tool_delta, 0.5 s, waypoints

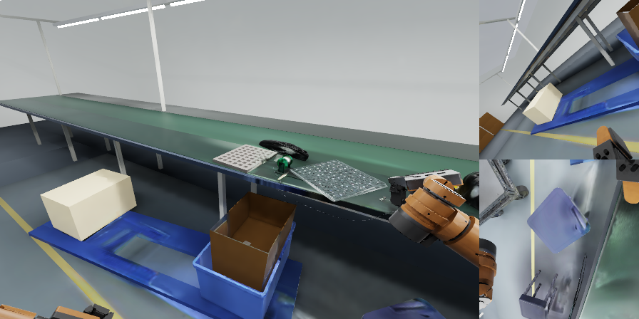R 601 478 641, 7 97 -24, -93 -3 -37, 37, tips -96 -77 145, -97 -113 142, -72 -131 146, -37 -90 43, -19 -109 34. L -498 783 492, -27 38 88, 96 7 26, 151, tips -94 46 167, -183 208 115, -159 232 111, -37 91 42, -18 109 35. Base. Camera 492, 0 40 92, 100 1 0

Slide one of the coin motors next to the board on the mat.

R502498501500500500499t500499499i500500501m500499500r500500500l500500500 L500500500t500500500i500500500m500500500r500500500l500500499 B500500500
